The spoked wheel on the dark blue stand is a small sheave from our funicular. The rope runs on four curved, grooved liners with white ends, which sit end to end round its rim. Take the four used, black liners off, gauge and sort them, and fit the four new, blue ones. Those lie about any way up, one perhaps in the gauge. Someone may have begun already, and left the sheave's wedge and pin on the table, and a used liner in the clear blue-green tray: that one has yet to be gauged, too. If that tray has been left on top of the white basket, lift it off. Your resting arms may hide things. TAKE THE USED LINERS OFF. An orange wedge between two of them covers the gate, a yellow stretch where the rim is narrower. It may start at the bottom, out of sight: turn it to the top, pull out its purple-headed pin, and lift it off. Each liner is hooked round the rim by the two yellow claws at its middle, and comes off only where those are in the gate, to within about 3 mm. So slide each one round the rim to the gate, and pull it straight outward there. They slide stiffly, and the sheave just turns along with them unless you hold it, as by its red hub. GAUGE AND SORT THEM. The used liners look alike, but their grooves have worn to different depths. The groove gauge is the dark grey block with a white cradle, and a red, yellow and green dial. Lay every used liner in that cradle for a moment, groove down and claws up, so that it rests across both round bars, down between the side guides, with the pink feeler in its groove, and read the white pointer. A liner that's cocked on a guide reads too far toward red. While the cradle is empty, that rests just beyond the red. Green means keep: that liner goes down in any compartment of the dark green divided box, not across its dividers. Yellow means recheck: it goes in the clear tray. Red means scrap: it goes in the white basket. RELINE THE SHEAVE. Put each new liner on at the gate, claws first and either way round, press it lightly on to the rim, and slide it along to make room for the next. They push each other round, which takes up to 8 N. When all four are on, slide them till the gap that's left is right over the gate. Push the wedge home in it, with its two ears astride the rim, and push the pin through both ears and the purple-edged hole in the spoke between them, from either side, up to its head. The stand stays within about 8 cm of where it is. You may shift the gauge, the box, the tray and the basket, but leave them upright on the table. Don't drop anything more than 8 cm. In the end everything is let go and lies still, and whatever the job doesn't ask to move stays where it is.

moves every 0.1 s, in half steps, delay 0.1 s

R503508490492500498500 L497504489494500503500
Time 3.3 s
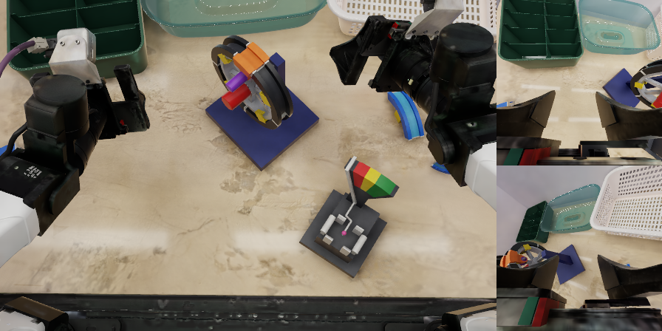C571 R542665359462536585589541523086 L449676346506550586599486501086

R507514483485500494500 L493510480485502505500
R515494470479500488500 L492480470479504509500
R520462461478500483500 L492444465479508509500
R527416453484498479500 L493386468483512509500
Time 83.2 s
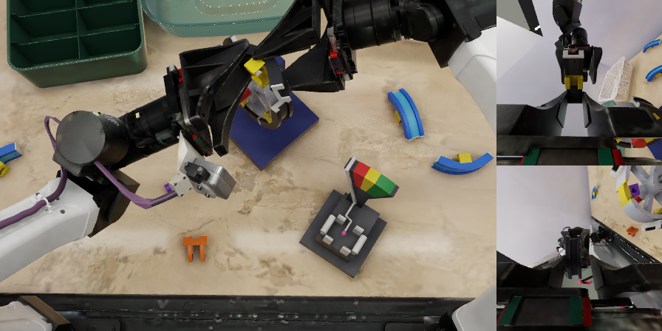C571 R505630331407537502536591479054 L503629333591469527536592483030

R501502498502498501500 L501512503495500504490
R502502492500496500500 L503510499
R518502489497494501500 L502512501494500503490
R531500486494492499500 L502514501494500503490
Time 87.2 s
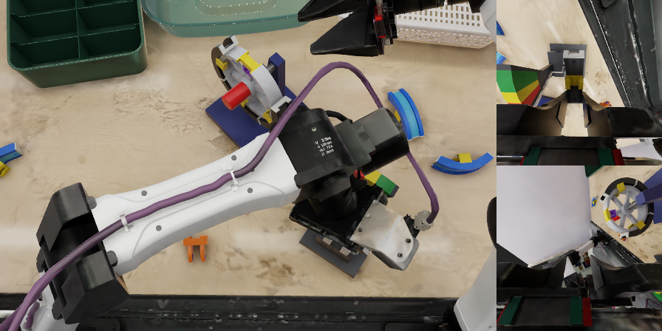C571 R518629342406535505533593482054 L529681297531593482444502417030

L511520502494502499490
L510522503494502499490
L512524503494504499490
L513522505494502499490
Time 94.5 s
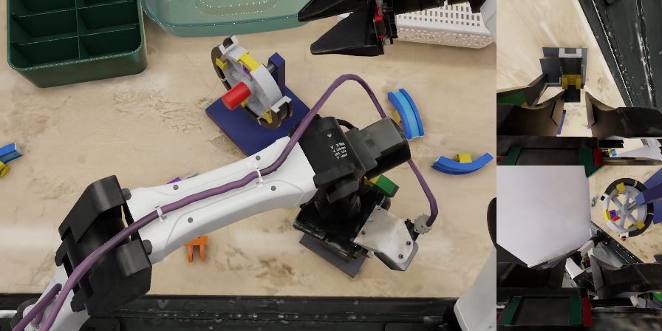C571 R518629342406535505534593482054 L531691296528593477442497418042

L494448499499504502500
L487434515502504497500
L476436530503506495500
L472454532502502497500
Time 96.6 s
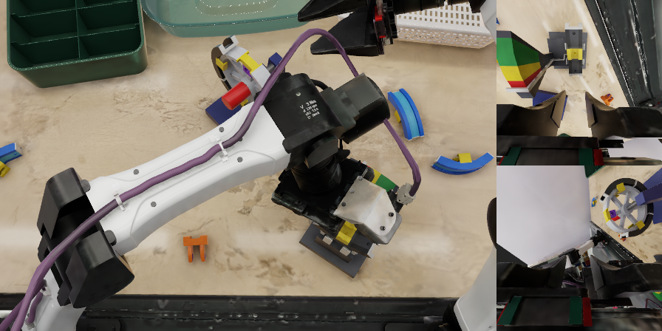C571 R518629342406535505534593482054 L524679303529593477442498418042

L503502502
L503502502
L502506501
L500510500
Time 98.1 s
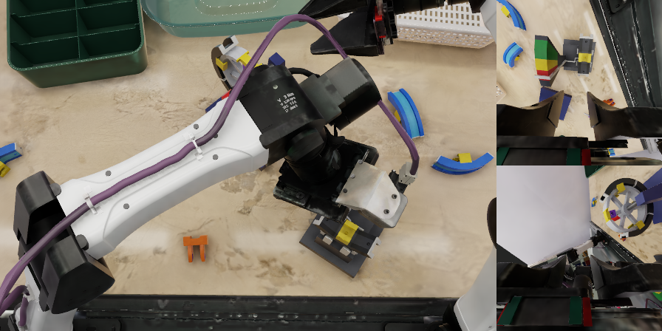C571 R518629342406535505534593482054 L526672305544588482450507414050

L519426534506466441500
L523426536508464438500
L529426538509464433500
L531432539509464433500
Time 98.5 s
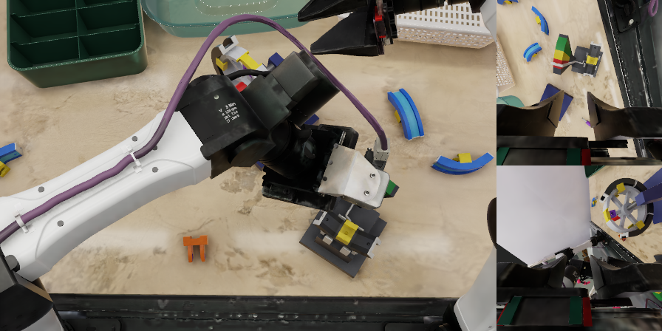C571 R518629342406535505534593482054 L524666307563577491466517407050

R501500498 L528432539509464433500
R505498487498500499506 L528430544511464433500
R510496475499498497506 L523428544511464433500
R522478455510496494505 L522426543513466434500
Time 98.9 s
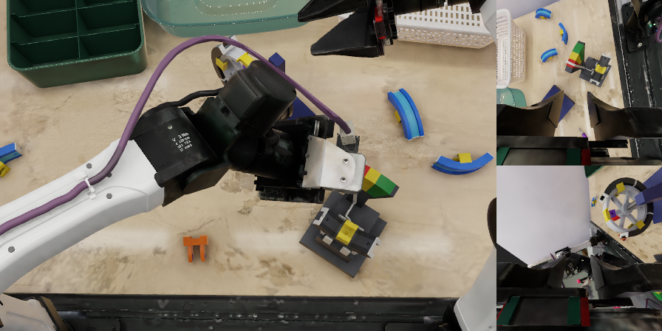C571 R518629342406535505534592482057 L524663310579561503486523404050

R532462437518494492500 L519424543514466436500
R534462437520496493500 L517428542513470445500
R537460429527496490500 L512432539511470449500
R539462425531496490500 L507438536510470450500
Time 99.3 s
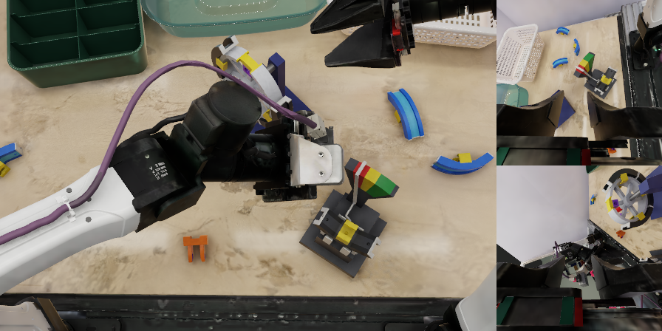C571 R522624335407536507536593491060 L525660312589543514503526403050

R538474427529496489500 L501444531510470455500
R538486423533494487500 L497458526509474461500
R539496421534494485500 L495466520507478467500
R533506436529494487500 L495472516506482473500
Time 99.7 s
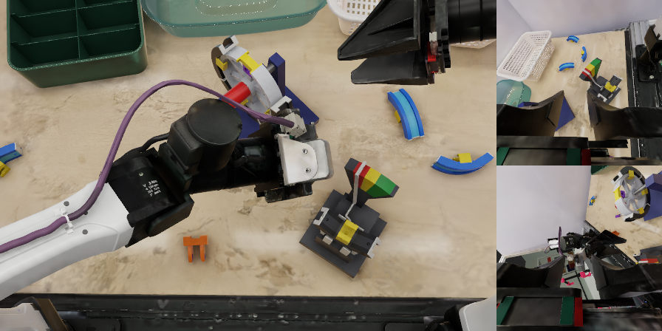C571 R527617323408538512539591510060 L525660314592532523515525404050

R534512434532494484500 L497472512506486478500
R536518430537492484500 L498468511507488481500
R528522447527494486500 L500466512507490483500
R530526444532494484500 L498466511506490485500
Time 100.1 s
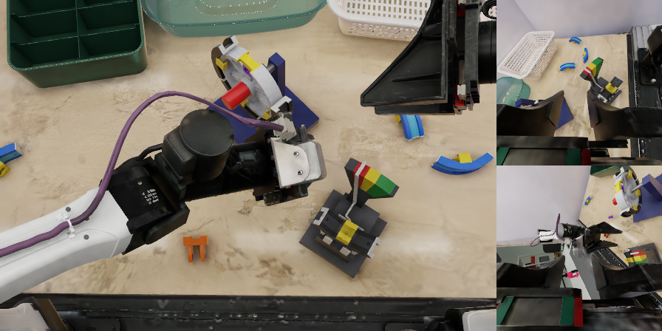C571 R531616313410540517543586526060 L524662314592529525519524405050

R531532442538492483500 L500466512506492485500
R527536458525494485500 L498466511506492485500
R529538454531492483500 L498468511506492485500
R528546452536492482500 L499468509505492487500
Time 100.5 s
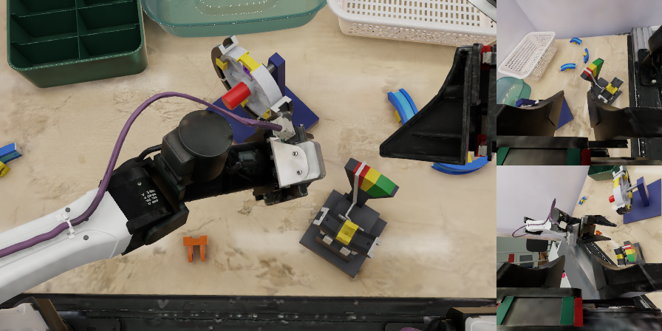C571 R536618303412542523548577543060 L524661314592528526519524405050

R533568447541492477500 L499470509505494487500
R535572444546490476500 L502476508505494491500
R533574455550488473500 L501486505503496495500
R532582468548488472500
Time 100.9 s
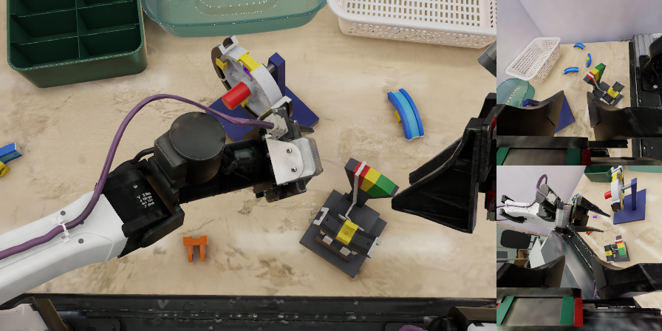C571 R540626291416544531553559561060 L524658315593522529524525406050

R524566486531492479500
R523570497531492479500 L500504500
R523572504535494479500 L501504498
R521570508527496481500 L501504498
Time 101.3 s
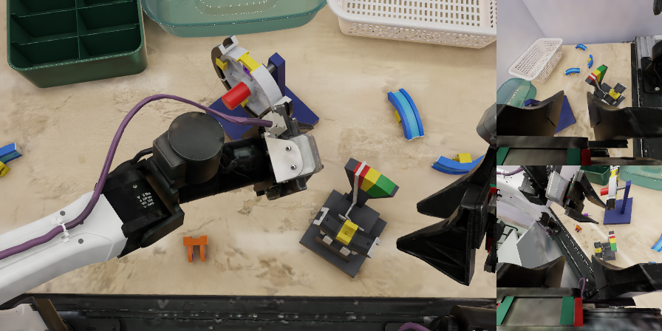C571 R544637285419546537555539573060 L524657316593521531525525407050

R524570514533498480500 L501504498
R524570523535498479500 L501504498
R523574527530500480500 L501504498
R519576532528502479500 L501504498
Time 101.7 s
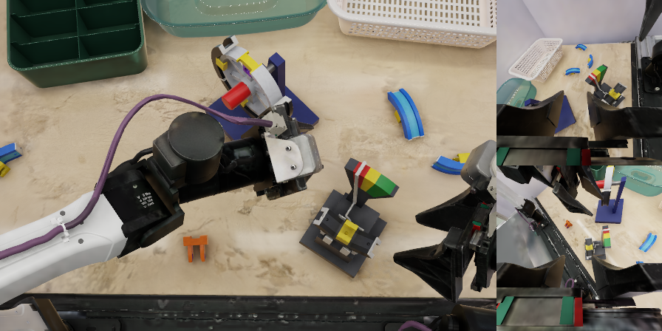C571 R546649284423547543558522579060 L524657316593521531525525407050

R516572540530504480500 L501504498
R515574541527506481500 L501504498
R507568536520504486500 L501504498
R500556532512502491500 L500504500
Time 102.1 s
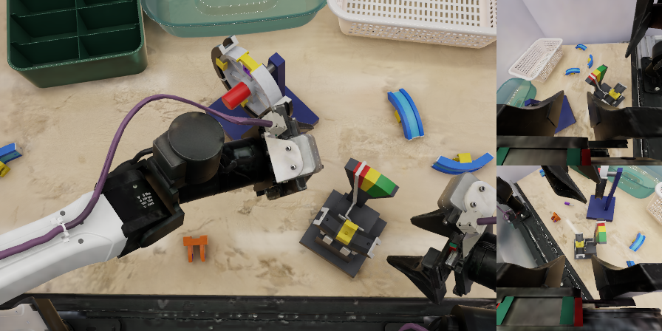C571 R548662286427547550559506580060 L524657316593521531525525407050

R495548529507502495500 L500504500
R495540525
R496530523503504499500
R497522517500502500500
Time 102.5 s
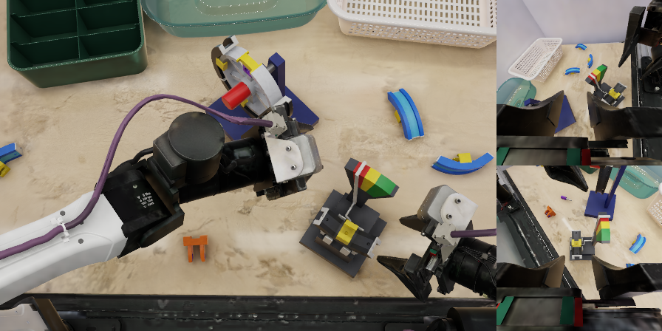C571 R547670288428547551558500582060 L524657316593522531525525407050

R496518511
R494518506496500500500
R492518502494498499500
R494518503494498499500
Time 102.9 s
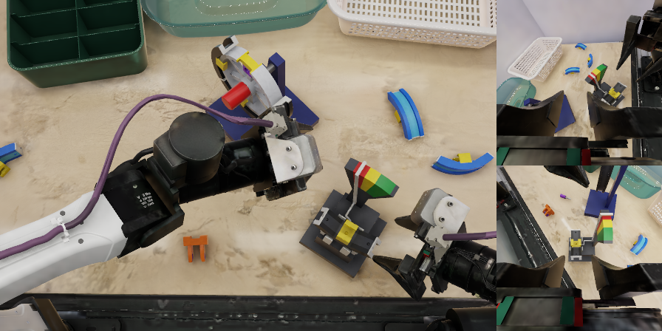C571 R546673288428546551557499582060 L524657316593522531525525406050

R496518502494498499500
R498516503493500500500
R498510503
R497506505
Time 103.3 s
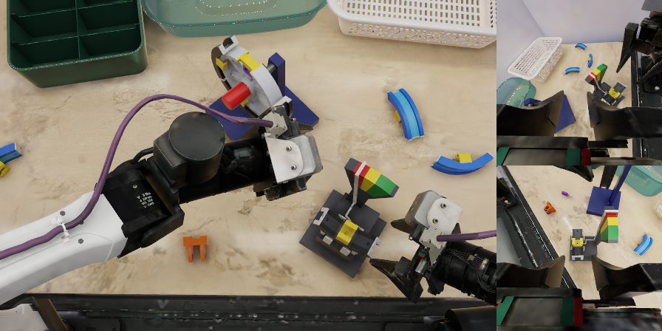C571 R546676288427548549556500583060 L524657316593522531525525406050

R497504505
R497504505
R499504506
R500504504
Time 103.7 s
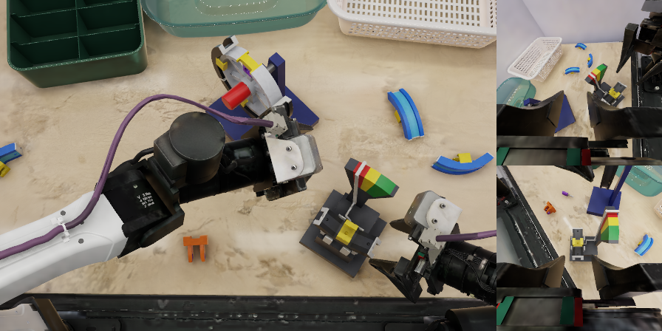C571 R545676288427547549555500583060 L524658316593522531525525406050

R500504504
R501504503
hold
hold
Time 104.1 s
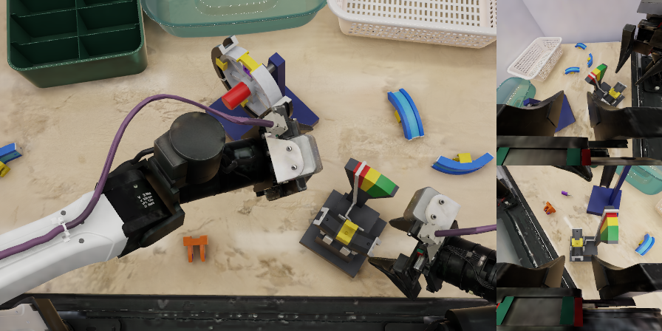C571 R545676288427548548556501583060 L524658316593522531525525406050

hold
hold
R505502503498508496500
R509506505495514493500
R496502500500508493500
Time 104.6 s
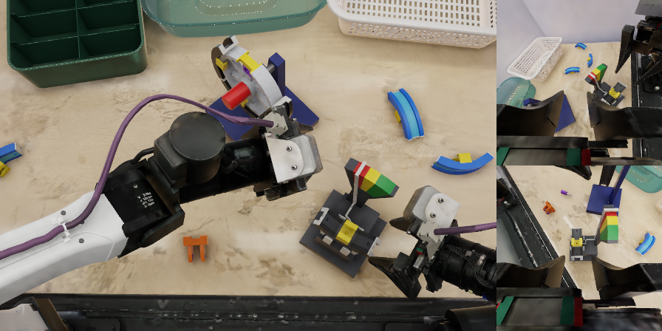C571 R545677288428549549557502582060 L524658316593522531525525406050

R481496493504498493500
R479504500509494496500
R485516510508496498500
R501526526507506500500
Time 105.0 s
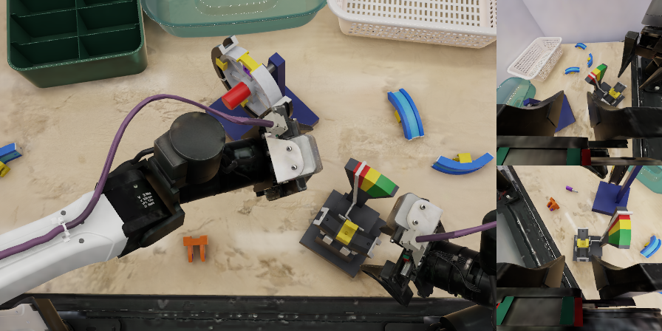C571 R542678286427552544552501585060 L524658316593522531525525406050

R506524534506508501500
R506510529506508501500
R500510523506506501500
R495510513
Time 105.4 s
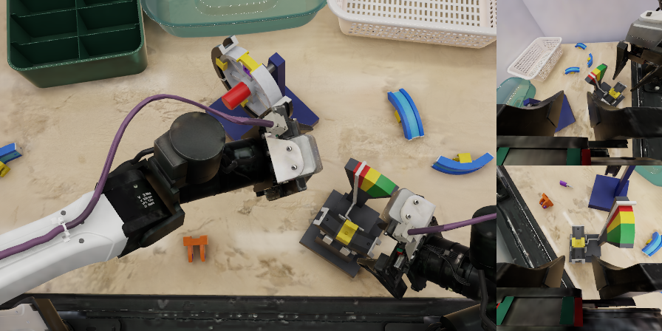C571 R543683289429553547555500583060 L524658316593522531525525406050

R494516510503500502500
R496512507
R496508507
R495508504502500501500
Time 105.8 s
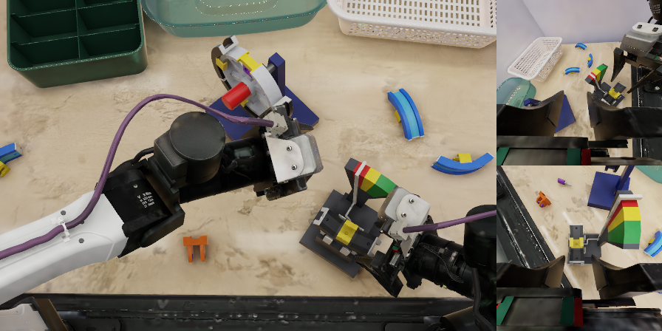C571 R542686290429553547556501583060 L524658316593522531525525406050

R496510500
R496506500500498500500
R497502501
R499500502
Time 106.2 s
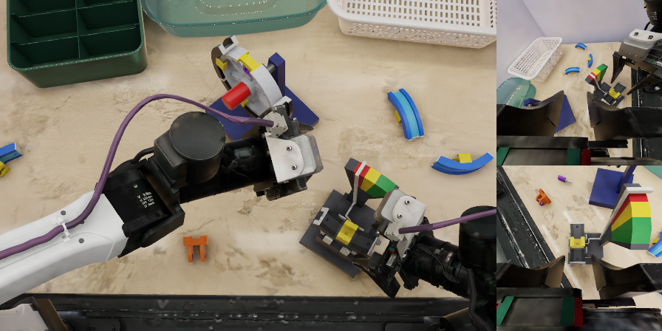C571 R542688290429553546555501583060 L524657316593522531525525406050

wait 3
R498496503
R499496502
hold
hold
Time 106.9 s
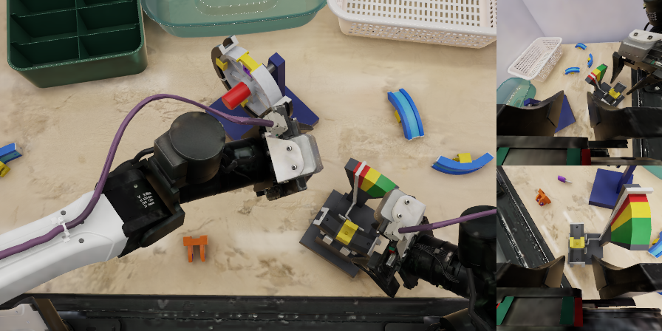C571 R542688290429553546555501583060 L524657316593522531525525406050

hold
R500498500502500501460
R500498500502500501460
R500498500502500501467
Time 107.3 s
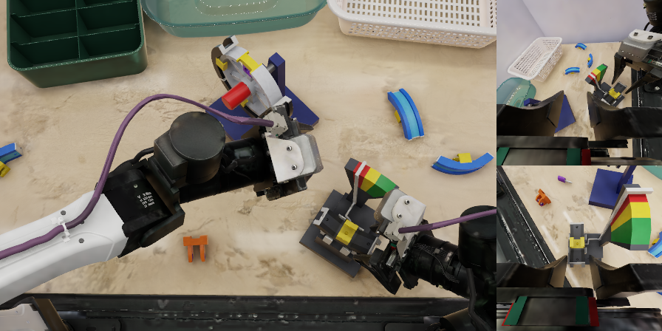C571 R542688290429553547555501583039 L524657316593522531525525406050

R500500500500500500487
R500500500500500500487
R500500500500500500487
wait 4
R501500498 L492494502500498496500
R502500497497500498490 L483488506501494491500
R503490495495502497490 L454492503498490483500
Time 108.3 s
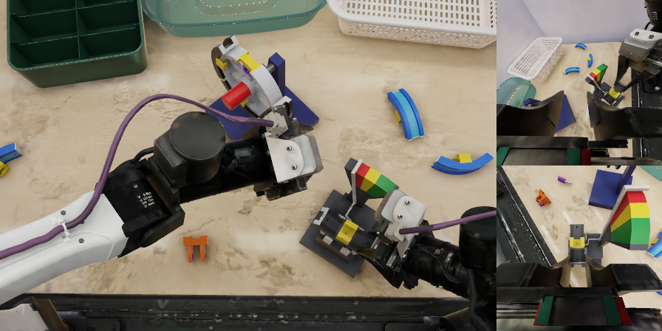C571 R542688290429553547555501583029 L524657316593522531525525406050

R507480492491506495490 L427496499497484477500
R507478492491508495490 L419502497494484478500
R503458490492506498490 L418494499496482475500
R497448489496504500490 L419494504496482470500
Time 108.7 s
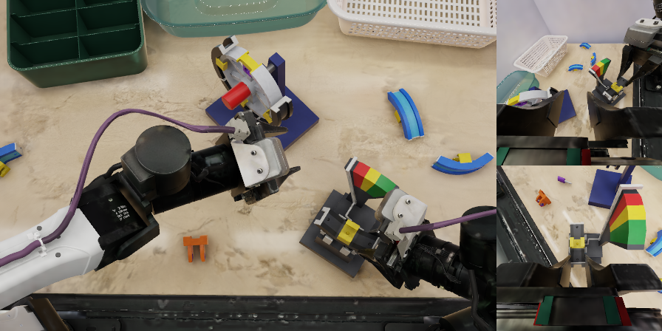C571 R542686290430554547556501583029 L515658316592516537532523408050

R495440488 L412508505494480471500
R494444490498502499490 L413512519495476469500
R498454492 L420506530497476466500
R503466495495506497490 L430504538498476467500
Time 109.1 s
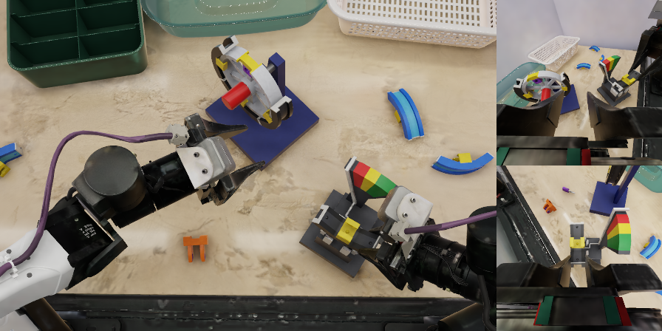C571 R540678288429552547555500583029 L502660319588507548546518413050

R500456500493506496490 L441516547495476472500
R497444505493508496490 L456524553493478475500
R495432509495508497490 L461538559490478478500
R489422512497504498490 L468548551487482486500
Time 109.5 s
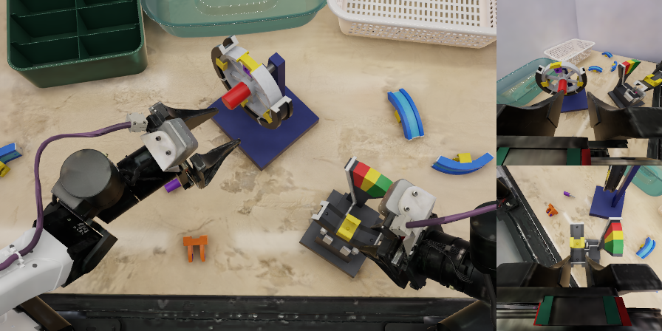C571 R539671289429553547556501583029 L493663328581498559559510420050

R484418512497502498490 L475546536488486489500
R479410513498498499490 L480542527488488493500
R483432509 L483530518491490495500
R488436516498498499490 L485522510493492496500
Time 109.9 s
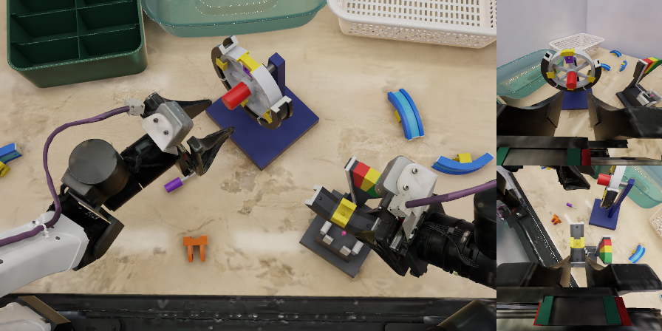C571 R536660291429553546554501584030 L491669334577500564564505423050

R492434526498498499490 L486510504496494495500
R488420537500496500490 L488506500498496496500
R490436529 L488508500496496495500
R494444534 L489508498496496495500
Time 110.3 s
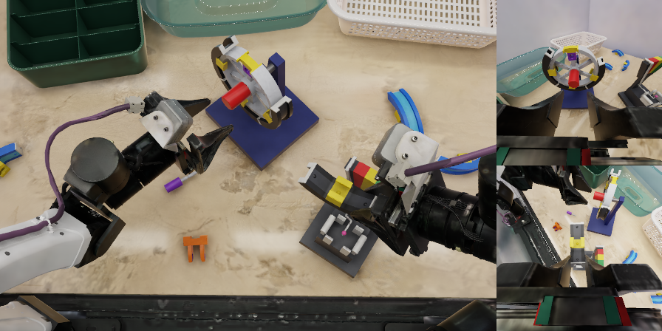C571 R533649296428553546554501584030 L491671336576501565565503424050

R499448538502496501490 L489510498495496497500
R498432555 L489510498495496497500
R496440544505496503490 L490510497
R498452547503494502490 L492510498
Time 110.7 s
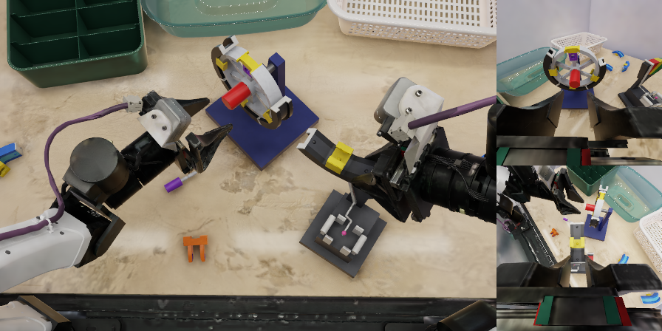C571 R532641305429552547555500583030 L490671336575500566566502425050

R502462552 L495508497
R508446567503496502490
R504450553505496503490
R504462553503496502490
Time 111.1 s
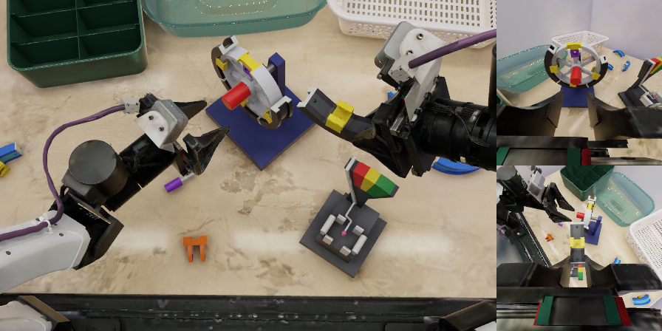C571 R533636316429552548556500583030 L489672336574501567567500426050

R508470553
R512464572503496502490
R510470559
R509480556503496502490
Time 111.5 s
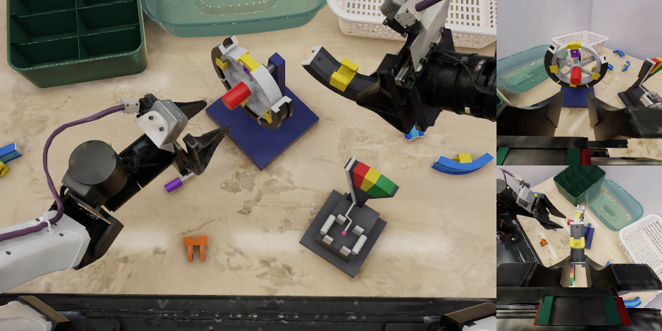C571 R534633327430552549557500582030 L489672336574501567567500426050

R511480557503496502490
R517476575505498503490
R514480564
R515490562
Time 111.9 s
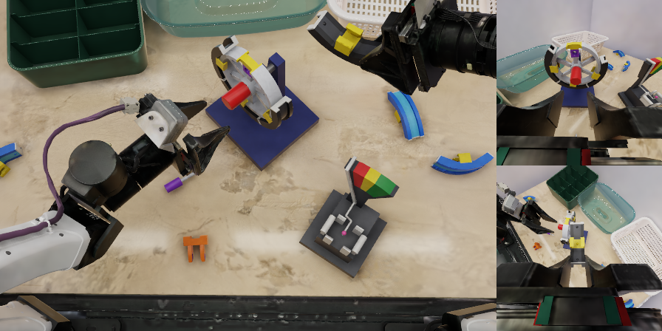C571 R537632338431551550559500581030 L489672336574501567567500426050

R515490562505496503490
R519486578507496504490
R515488562505496503490
R516494565507496504490
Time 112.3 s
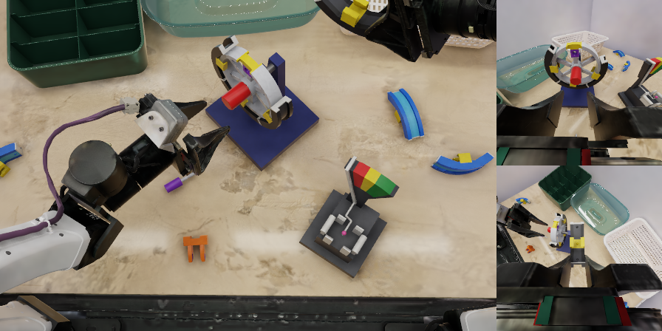C571 R540633349431552551560500580030 L489672336574501567567500426050

R518496566507496504490
R522496578510496503490
R520492565510496503490
R519502564510496503490
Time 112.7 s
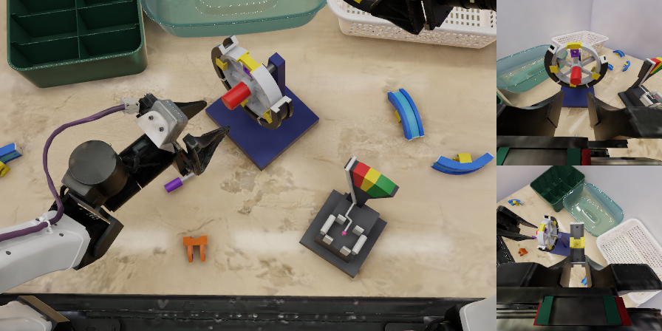C571 R543636360432552551561501580030 L489672336574501567567500426050

R521504563510494503490
R525504577511496504490
R521500563510496503490
R522510561508496502490
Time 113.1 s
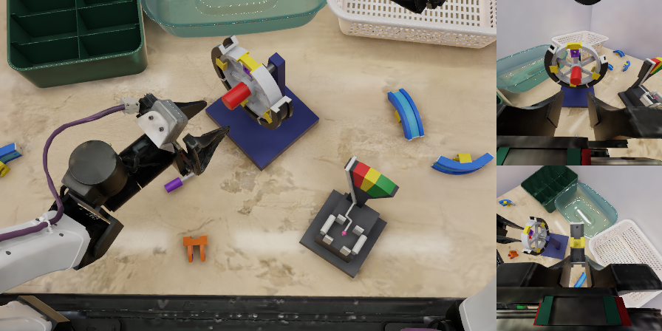C571 R546641370432551552561500579030 L489672336574501567567500426050

R522512559508496502490
R526512571510496503490
R524510555509496505490
R525518556507496504490
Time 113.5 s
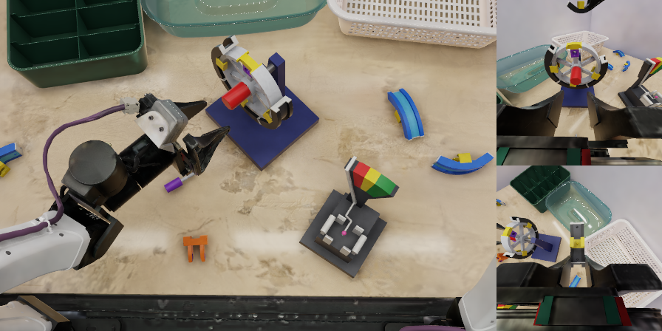C571 R550646380433551553562500579030 L489672336574501567567500426050

R526522554507496504490
R528522567510494503490
R523516552510496503490
R527526550507496504490
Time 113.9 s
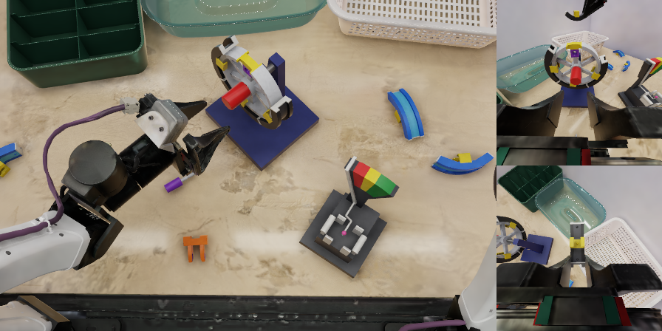C571 R554653389433551554562500578030 L489672336574501567567500426050

R526528547507496504490
R529530558510494503490
R526524547508496502490
R527532546508496502490
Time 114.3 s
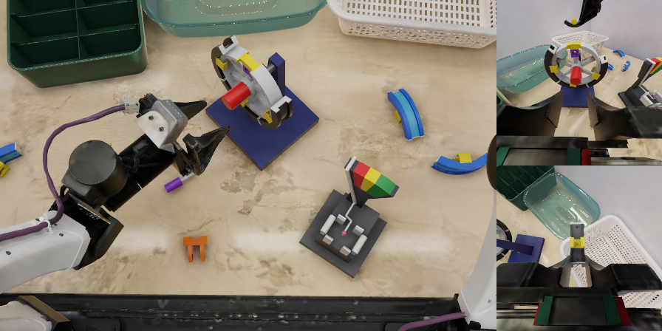C571 R558660396433550554563500578030 L489672336574501567567500426050

R528534544508496502490
R532534556512494503490
R528524544512494503490
R530538536510496503490
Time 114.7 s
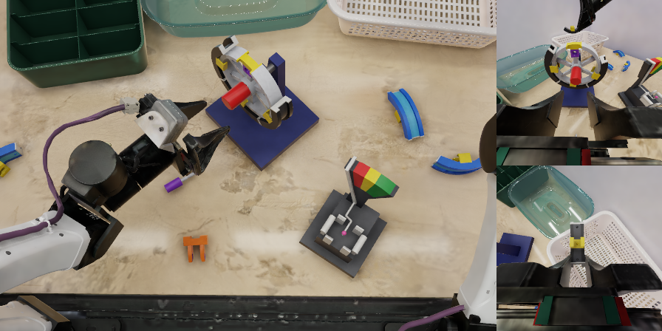C571 R562668404433550555563499578030 L489672336574501567567500426050

R529544530508496502490
R531550539510494503490
R524548530507494504490
R529558526505496503490
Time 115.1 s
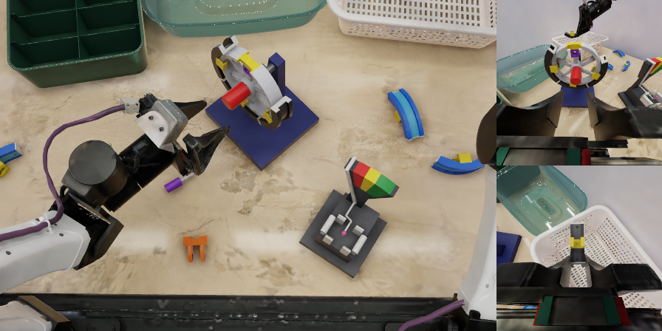C571 R566677409433549556563497577030 L489672336574501567567500426050

R530554520505496503490
R532552525510496503490
R529572521507496504490
R527580518505496503490
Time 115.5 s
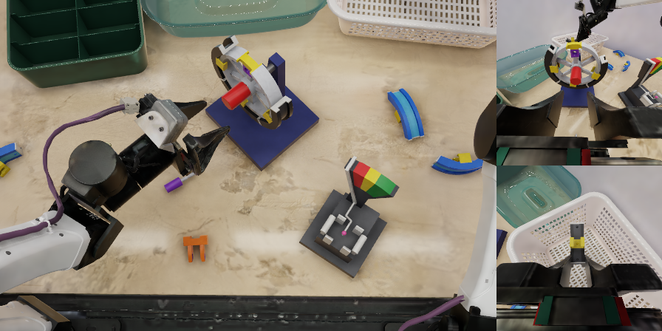C571 R571686412434549557564497577030 L489672336574501567567500426050

R517560510503496502490
R509544505505494503490
R503534502504494505490
R501534498502494504490
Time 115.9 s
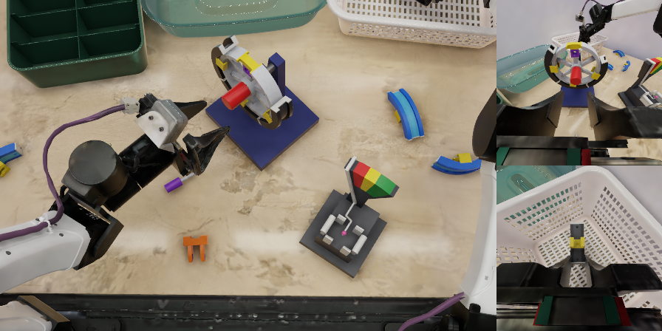C571 R573697414434549557564497576030 L489672336574501567567500426050

R501526498502496504490
R500528496500496504490
R500526493500496504490
R500522493500496504490
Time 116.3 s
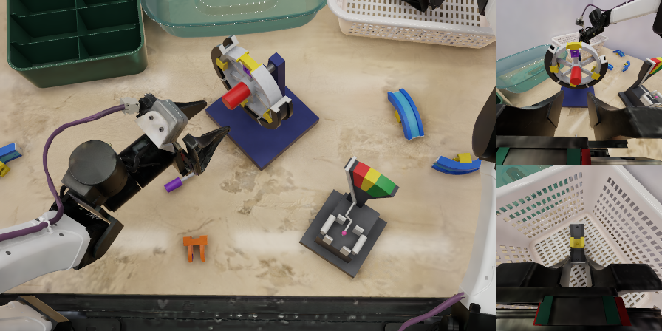C571 R573701414434549557564497577030 L489672336574501567567500426050

R500522493497496505490
R500518493497496505490
R501512494497496505490
R500512493497496505490
